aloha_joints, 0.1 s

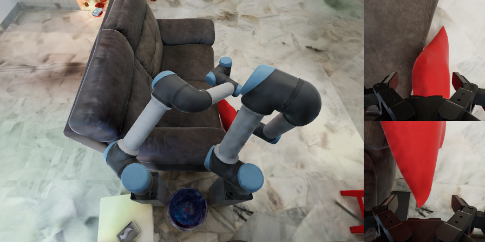R joints -213 -66 142 -162 -99 -39, 347 -364 539, -14 -9 -99, 10 -99 8, 85. L joints -225 -32 60 -120 -96 -61, 656 -248 576, -5 -11 -99, 28 -96 9, 85. Camera -155 47 1612, 48 0 -87, 0 -100 0
[-3.924, -0.552, 1.044, -2.101, -1.679, -1.057, 1.00, -3.726, -1.149, 2.478, -2.833, -1.723, -0.679, 1.00]

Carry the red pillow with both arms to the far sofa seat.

[-3.930, -0.517, 1.042, -2.137, -1.674, -1.056, 1.00, -3.724, -1.063, 2.492, -2.932, -1.711, -0.673, 1.00]
